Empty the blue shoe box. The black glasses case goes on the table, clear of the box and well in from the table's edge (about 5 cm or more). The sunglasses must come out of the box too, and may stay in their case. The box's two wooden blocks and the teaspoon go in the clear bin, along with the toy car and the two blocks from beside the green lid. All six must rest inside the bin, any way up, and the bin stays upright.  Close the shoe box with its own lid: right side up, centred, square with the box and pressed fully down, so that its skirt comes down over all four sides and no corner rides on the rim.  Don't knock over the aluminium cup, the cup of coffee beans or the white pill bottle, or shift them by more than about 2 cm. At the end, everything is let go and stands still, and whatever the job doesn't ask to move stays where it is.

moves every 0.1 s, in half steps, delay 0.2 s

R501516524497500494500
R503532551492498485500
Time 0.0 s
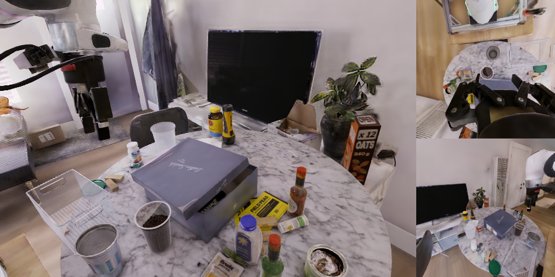C528 R433554356498598478430514570088e375454271

R503546571488498479500
R505552583484500476500
R507554589482500476500
R510552592484500476500
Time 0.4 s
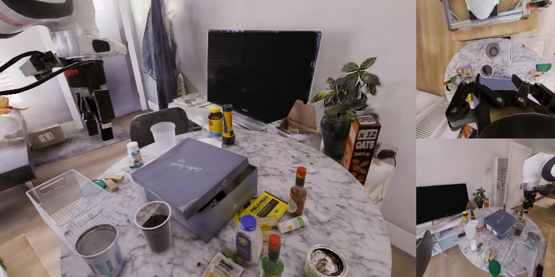C528 R432558361505597476430520568088e378453276

R512552596484500476493
R514554596484502476493
R514552596484502476495
R514554596484502476500
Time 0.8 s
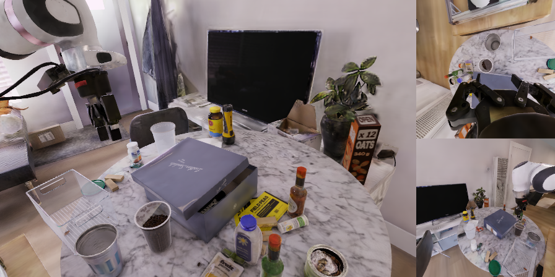C528 R432567374519593468433536565080e387452292

R512554596484502476500
R508552591484504476500
R506552593482504476489
R504552595482504476489
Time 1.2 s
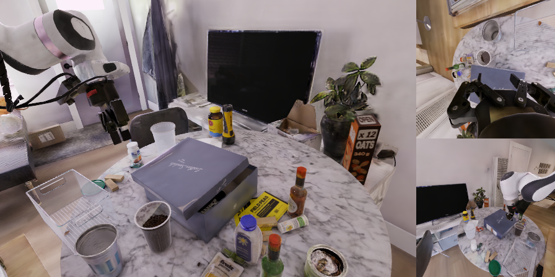C528 R434574385529589464436546562081e396455306

R504552593482502476491
R504554595483502474500
R506554595483502474500
R506554593483504474500
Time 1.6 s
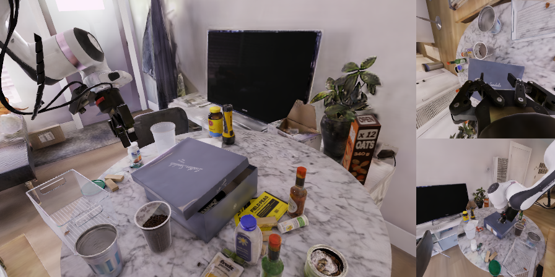C528 R434582397539582458442557558070e405463322

R508554593483504472500
R510554594483504472500
R510554594485504472500
R512558592483502470500
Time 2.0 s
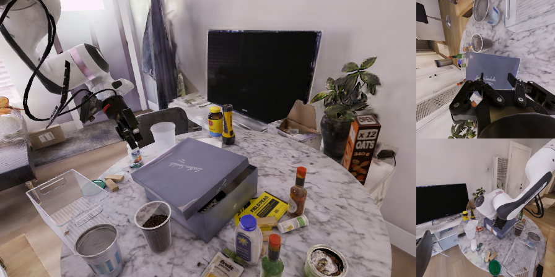C528 R434589409548574453448567553070e408476339

R515560588483502470500
R514560582483504470500
R512546562488504477500
R515544546490504479500
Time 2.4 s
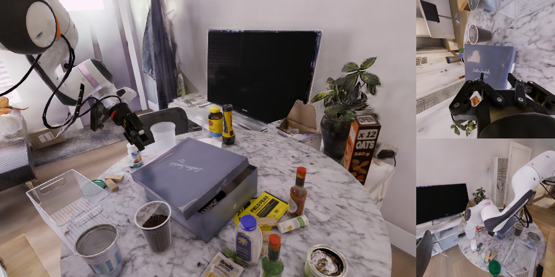C528 R436598422559563449458578546070e405494353

R521536532490502481500
R524530523490502483500
R522526518490502485500
R518522516491500487500
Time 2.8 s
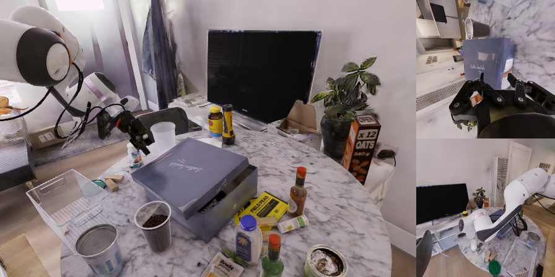C528 R437605427563556446464582544070e401507360

R515516514491500489500
R513512511491498491500
R513510511491498491500
R513510511491498491500
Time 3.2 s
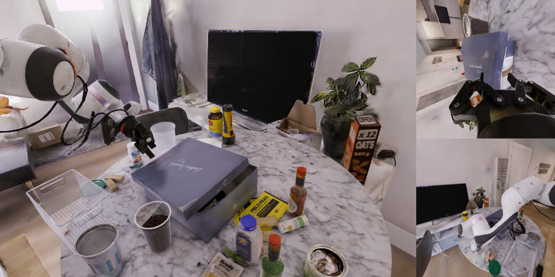C528 R439609428565552445469585543070e399515363

R511508509491498491500
R509504507491498493500
R506500505492498495500
R504496502492498495500
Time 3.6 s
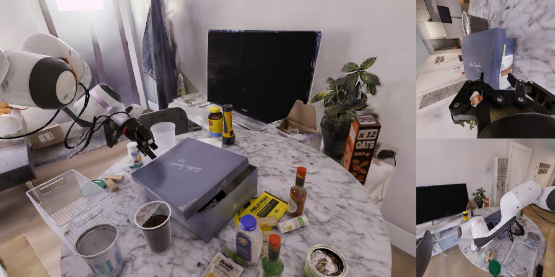C528 R441611429566550444471586542070e398520364

R504492502494498497500
R504490502494498497500
R504492500494498497500
R504494500494498497500
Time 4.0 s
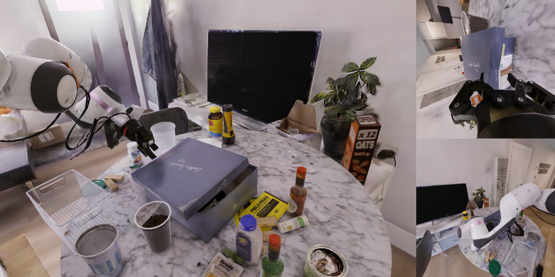C528 R441612430566549444471586542070e398522364

hold
hold
hold
hold
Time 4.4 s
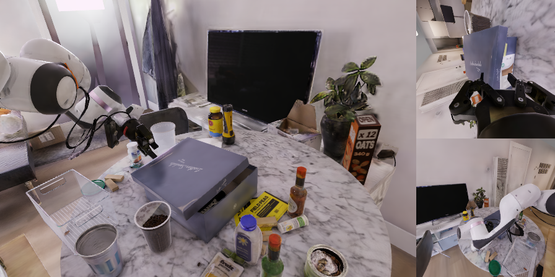C528 R441611430567547443472588539070e397523364

hold
hold
hold
hold
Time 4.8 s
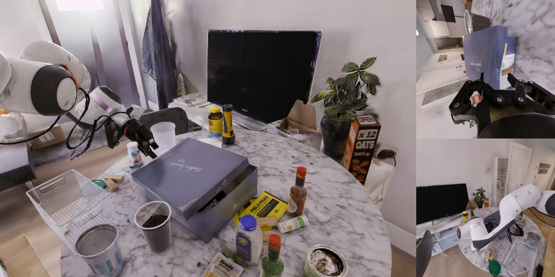C528 R441611430568547443472588539070e397524365

hold
R509506489
R516512484500498500500
R520516478
R523518476
R522518480
R518514482506498503500
R516510484506498501500
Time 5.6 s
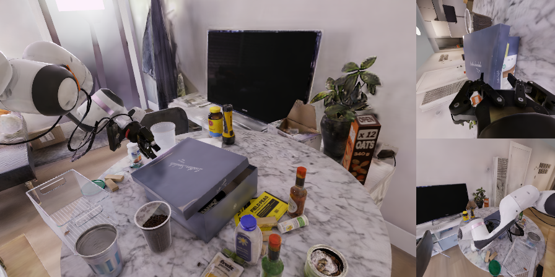C528 R444613427568545442472589537070e398523364

R516506484506498501500
R514504483508498501500
R509502487508498501500
R507500489508500499500
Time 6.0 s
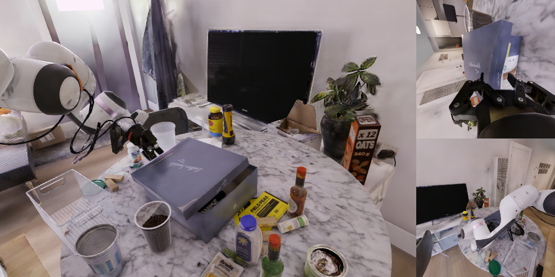C528 R446615426568545442472589536070e399523364

R503498490508500499500
R501498492508500499500
R501500494508500499500
R501500494508500499500
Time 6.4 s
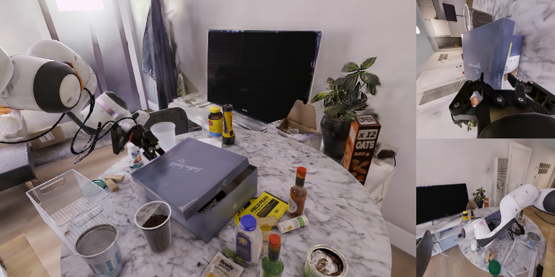C528 R447615425568545442471589536070e400522364

R501500492
R499502488
R497506486
R495510487
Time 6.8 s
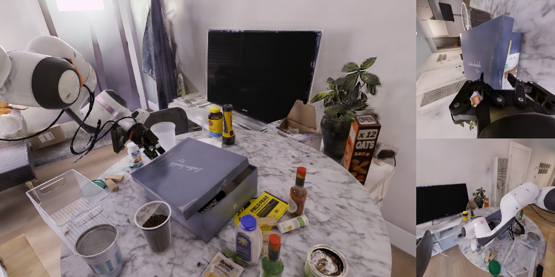C528 R448614426568547444472587540070e401519364

R495510491
R494506497
R496502502
R498500504
